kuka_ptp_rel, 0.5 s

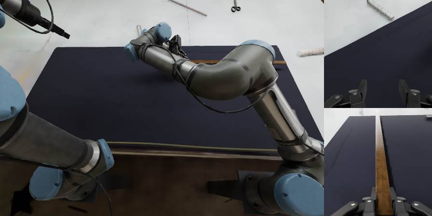R joints -44 -149 -43 -122 55 150, 666 -110 85, 1 -82 -58, -100 -1 -1, 24. L joints -57 -92 -95 -69 67 60, 599 501 328, 40 -24 -88, -51 -86 0, 58. Camera 13 -8 726, 47 7 -88, 5 -100 -5

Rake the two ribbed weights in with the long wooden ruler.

R: PTP_REL {A1 0.09, A2 -1.46, A3 -1.94, A4 3.50, A5 0.01, A6 0.07}
R: GRIP(0.4)
L: GRIP(58.4)
